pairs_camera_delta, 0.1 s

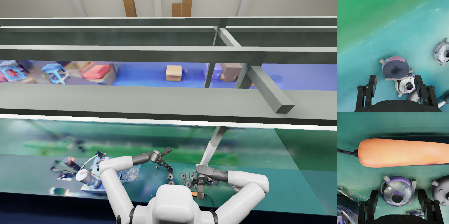R 245 607 1058, 3 72 69, -100 -4 8, 65. L 1 494 1110, 38 63 67, 79 15 -59, 62. Camera 1203, -1 -69 -72

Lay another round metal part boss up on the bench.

R: position x=+0 y=+0 z=+0 | L: position x=+3 y=+7 z=+4 rotation rx=+0.0 ry=+0.0 rz=-0.1 grip=+1
